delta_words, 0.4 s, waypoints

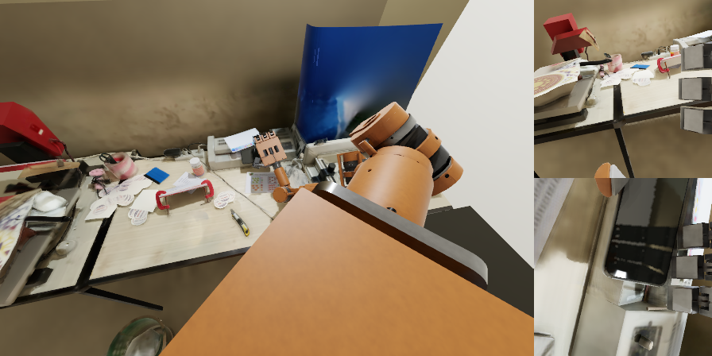R -43 699 757, -12 95 29, -48 20 -85, 66, tips -131 -42 140, -178 -129 127, -149 -154 125, -118 -174 116. L -587 563 -151, -74 38 56, 48 -29 83, 87, tips -133 49 137, -180 148 125, -155 177 124, -127 200 113. Base. Head -52 48. Camera 783, 0 76 65, 100 0 0

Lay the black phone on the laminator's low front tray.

R left 1 away 4 tipaway 0 close 1t499500500i500500500m500500500r500500500 L close 1t500501500i499501500m500500500r499501500 B500500500
